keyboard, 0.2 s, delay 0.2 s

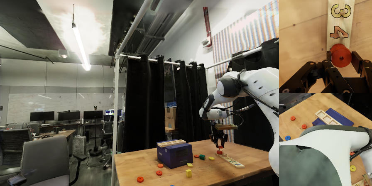R 616 321 931, 3 100 1, -100 3 3, 36. Camera 395, 1 -14 99, 100 4 0

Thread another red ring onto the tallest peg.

> x36
